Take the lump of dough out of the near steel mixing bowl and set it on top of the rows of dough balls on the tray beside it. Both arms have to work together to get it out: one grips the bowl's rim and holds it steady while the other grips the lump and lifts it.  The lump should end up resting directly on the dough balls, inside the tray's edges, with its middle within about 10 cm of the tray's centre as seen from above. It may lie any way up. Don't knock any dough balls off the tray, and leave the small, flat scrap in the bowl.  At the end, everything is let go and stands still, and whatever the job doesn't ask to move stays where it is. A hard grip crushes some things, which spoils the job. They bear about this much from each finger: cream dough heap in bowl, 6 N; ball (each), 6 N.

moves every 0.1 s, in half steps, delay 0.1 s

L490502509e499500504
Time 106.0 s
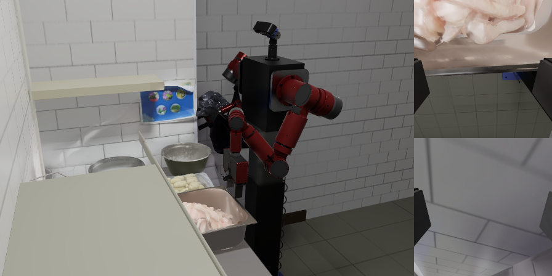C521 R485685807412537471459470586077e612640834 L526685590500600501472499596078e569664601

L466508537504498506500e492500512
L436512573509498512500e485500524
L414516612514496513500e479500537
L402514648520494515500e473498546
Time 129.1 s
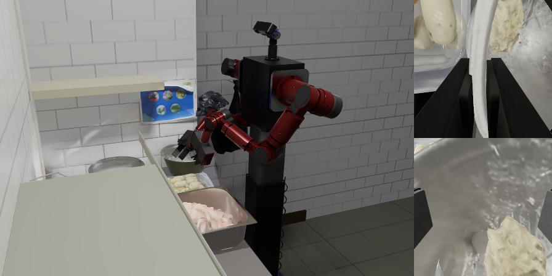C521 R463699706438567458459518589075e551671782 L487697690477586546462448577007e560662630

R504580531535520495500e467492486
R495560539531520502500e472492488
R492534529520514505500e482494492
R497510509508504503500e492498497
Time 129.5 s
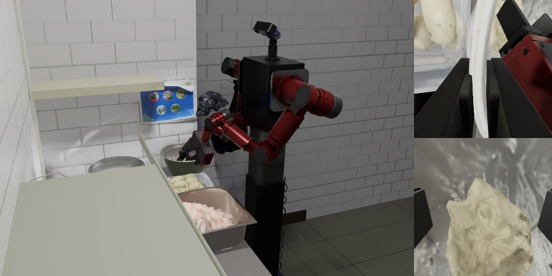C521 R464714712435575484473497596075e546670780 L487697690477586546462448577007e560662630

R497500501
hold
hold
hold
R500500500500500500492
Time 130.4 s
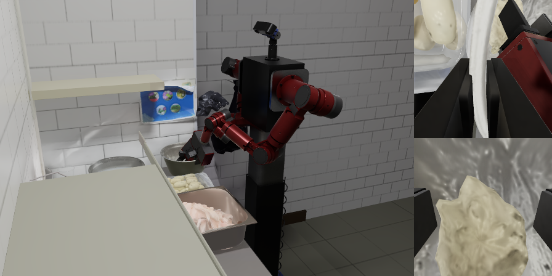C521 R463714713435574486474495596068e545670780 L487697690477586546462448577007e560662630

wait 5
R500500500500500500510
R500500500500500500510
hold
hold
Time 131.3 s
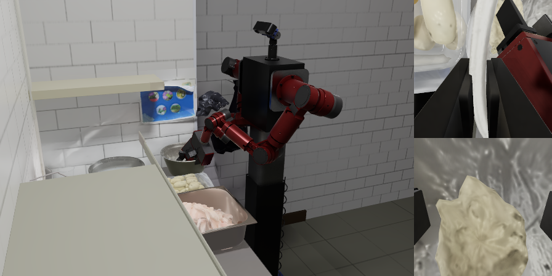C521 R463714713435574486474495596078e545670780 L487697690477586546462448577007e560662630

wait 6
R500516500e504500501
R498542499496498501500e515504505
R502550501494498500500e519506507
R505530504e511502504
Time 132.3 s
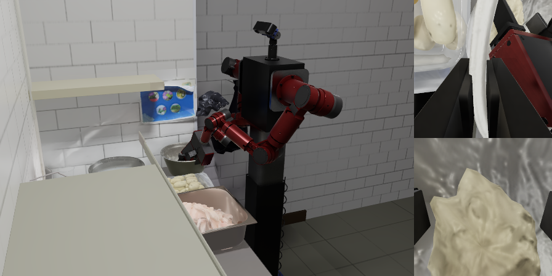C521 R462719712434573483473497596078e546670780 L487697690477586546462448577007e560662630

R504508501
hold
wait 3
R500502500500500500495
R500500500500500500495
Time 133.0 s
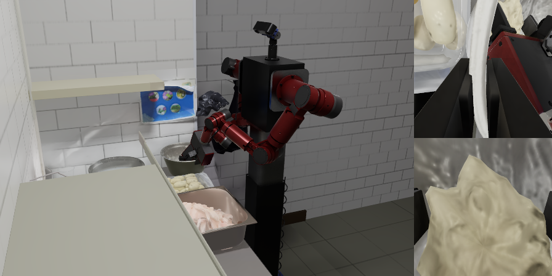C521 R463721713435574483473498596078e547671781 L487697690477586546462448577007e560662630

hold
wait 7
R501494496497498501500e504502501
R505476485490494499500e511502506
R509450475482490498500e518504508
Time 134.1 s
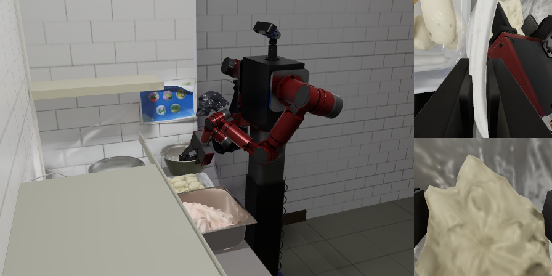C521 R463720712435573481471500596075e548671781 L487697690477586546462448577007e560662630

R509424474475486500500e528506512
R507404479469484504500e533506516
R502390488466486507500e536504517
R499388504469488510500e535504514
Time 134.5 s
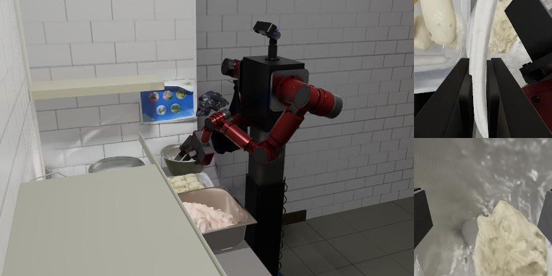C521 R465702706437566459461518590075e553672783 L487697690477586546462448577007e560662630

R500500500500500500500
R500500500500500500500
R499466497492496504500
R499484504
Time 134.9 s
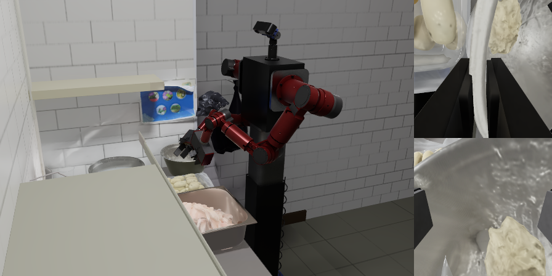C521 R464694706437561452457524587075e556671784 L487697690477586546462448577007e560662630

hold
hold
R503516497505500498500e494500500
R508554496518504491500e479500495
R505588504529510489500e462498487
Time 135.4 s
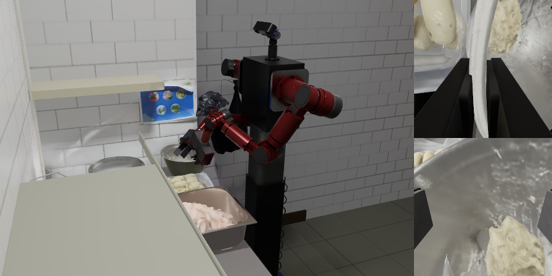C521 R465696706438564454458522588075e555671783 L487697690477586546462448577007e560662630

R498596518537516492500e455494484
R489580532537518496500e455494484
R486544527525512500500e470494489
R492514512510504501500e489498496
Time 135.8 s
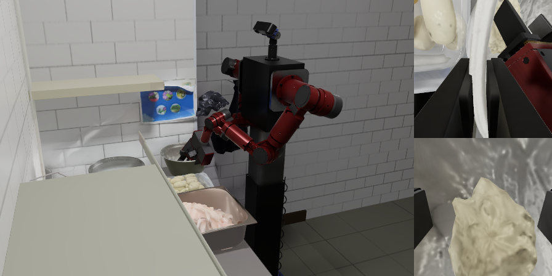C521 R465714711438575479469502595074e548671781 L487697690477586546462448577007e560662630

hold
hold
hold
hold
R500500500500500500492
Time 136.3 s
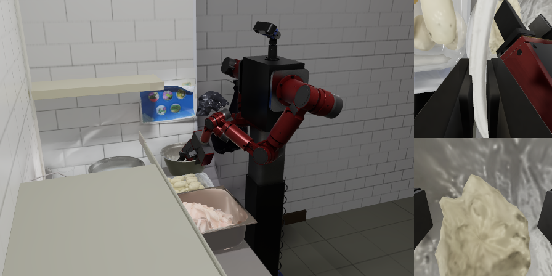C521 R464715712437576481470499596074e546670780 L487697690477586546462448577007e560662630

R500500500500500500492
hold
hold
hold
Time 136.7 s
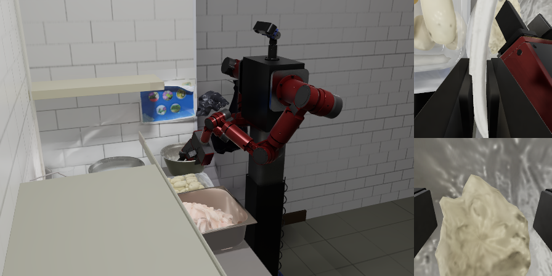C521 R464715712437576481470499596068e546670780 L487697690477586546462448577007e560662630

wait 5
R500500500500500500511
R500500500500500500511
hold
hold
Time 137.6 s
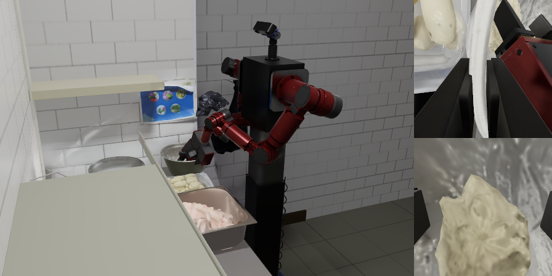C521 R464715712437576481470499596078e546670780 L487697690477586546462448577007e560662630

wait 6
R498514499e501502503
R498540499e503502503
R499546502e505502504
R501524503e503502503
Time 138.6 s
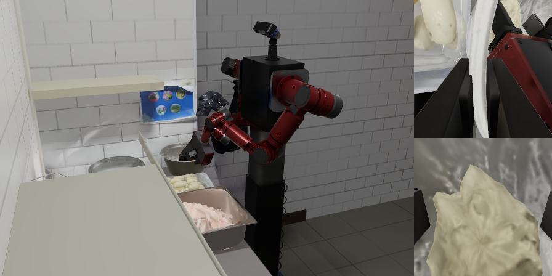C521 R464720711437575481470499595078e546670780 L487697690477586546462448577007e560662630

R502506501
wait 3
R499502504e501502503
R496502511506500502500e497500501
R494502513509500503500e496500499
